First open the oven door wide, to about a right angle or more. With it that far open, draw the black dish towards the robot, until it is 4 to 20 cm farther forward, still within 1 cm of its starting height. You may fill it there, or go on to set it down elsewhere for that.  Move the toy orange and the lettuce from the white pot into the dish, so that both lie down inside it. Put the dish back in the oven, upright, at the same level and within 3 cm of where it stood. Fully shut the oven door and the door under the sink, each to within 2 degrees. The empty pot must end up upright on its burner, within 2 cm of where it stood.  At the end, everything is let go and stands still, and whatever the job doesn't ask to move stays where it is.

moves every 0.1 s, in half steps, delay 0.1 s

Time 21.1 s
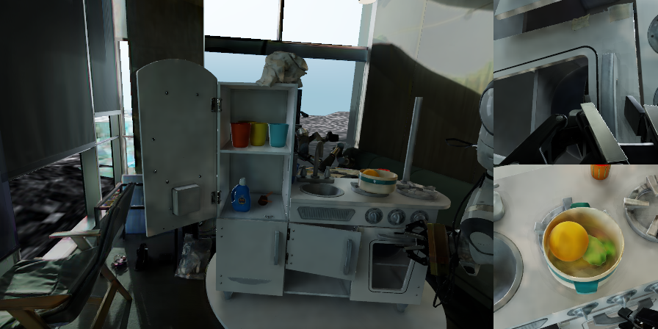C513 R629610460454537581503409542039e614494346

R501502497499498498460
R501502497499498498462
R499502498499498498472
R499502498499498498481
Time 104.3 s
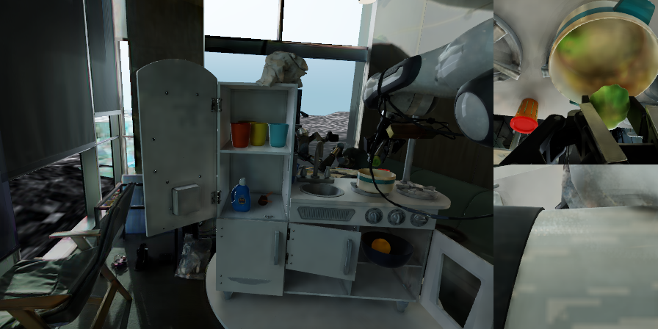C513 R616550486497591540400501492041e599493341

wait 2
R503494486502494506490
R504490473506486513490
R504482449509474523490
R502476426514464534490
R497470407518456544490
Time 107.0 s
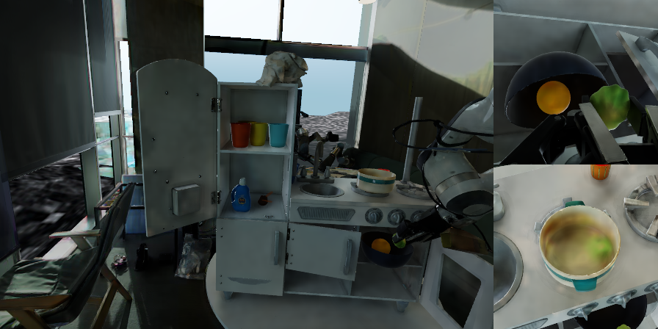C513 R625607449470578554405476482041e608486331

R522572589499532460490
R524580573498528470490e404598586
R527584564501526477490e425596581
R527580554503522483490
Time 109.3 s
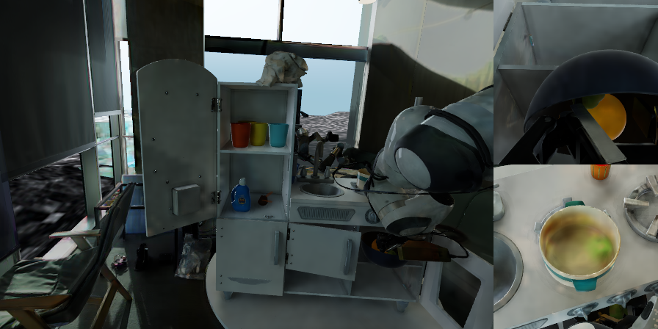C513 R630627467503582557400500506054e584509352

hold
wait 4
R499478488504500499500
R499458481512498499500
R502440450514494500500
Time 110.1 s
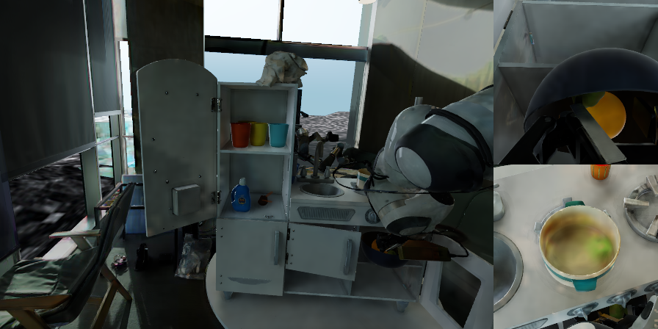C513 R630626467504581558400501505054e584508351

R504430422516490501500
R508434392511486502500
R507442376508482504500
R504472376509478506500
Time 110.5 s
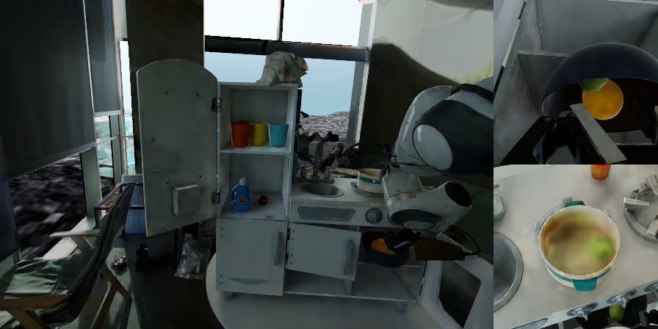C513 R633617457503577564400504500054e588499343

R500500384510478508500
R495544426511482509500
R495576467512490506500
R494584512509494503500
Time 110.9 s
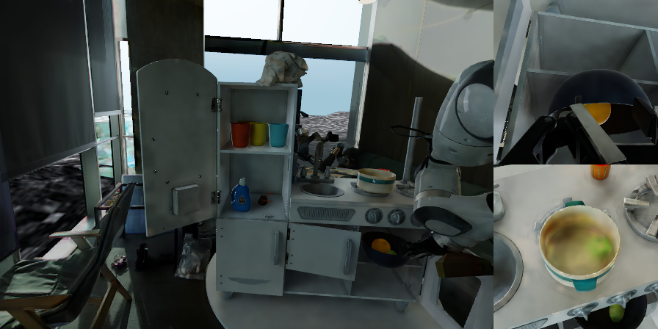C513 R634618444494574567400500491054e594492336

R499586542509498499500
R506566566505500494500
R513544583503500493500
R517524595503502493500
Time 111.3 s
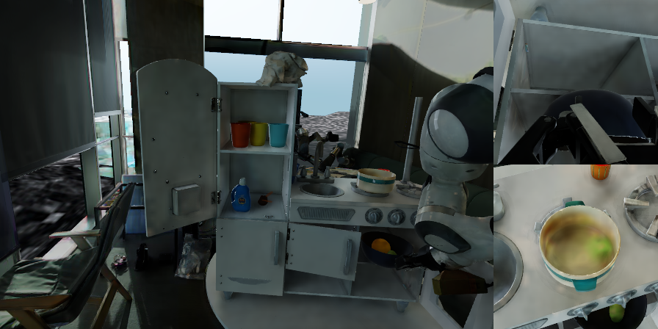C513 R631628446491571569401498489054e589498342

R519512601
R519508598
R520510596
R518514587
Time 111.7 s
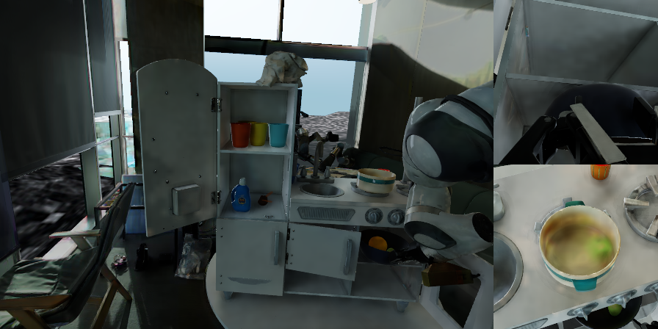C513 R632628458492570571401500489054e586505349

R517516578
R514518556
R511518536
R508518522
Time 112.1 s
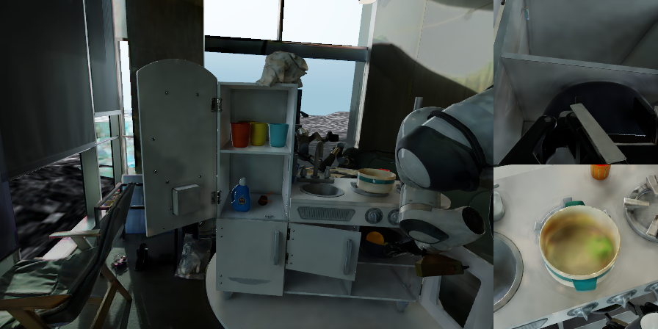C513 R634628467492570571401500488054e586509353

R507516514
R508514512
R507512510
R507508507
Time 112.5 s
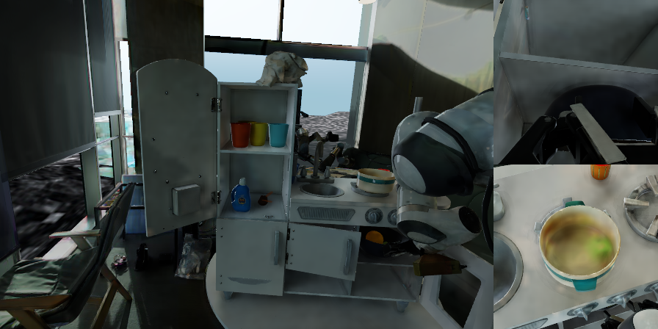C513 R634630469492570571401500489054e585512355

R505504504
R504500502
R503496501
R502494499
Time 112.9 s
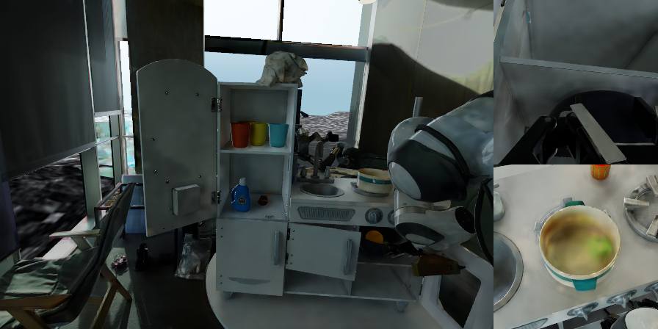C513 R634631470493571570400500490054e584514355

R501494497
R501494497
R498496497
R496496498
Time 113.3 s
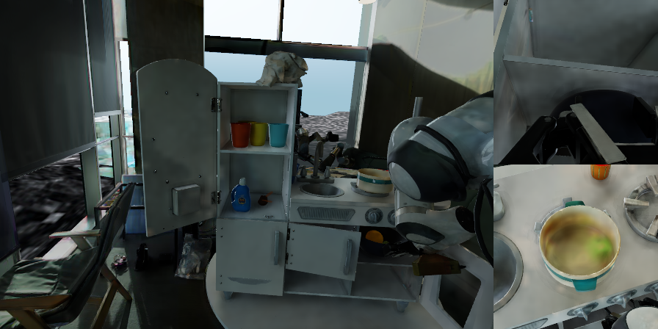C513 R635631470494571570400501490054e584514356

R495498496
R495498496
R495498496
R495498496
R495498496
R495498496
R495498496
R498498497
R499498496
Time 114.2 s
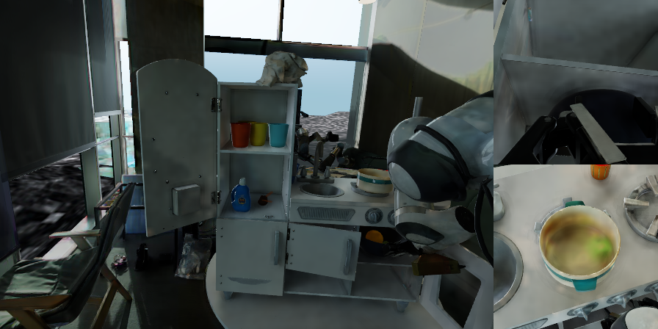C513 R635630470493571570400501490054e584514355

R501498497
hold
hold
hold
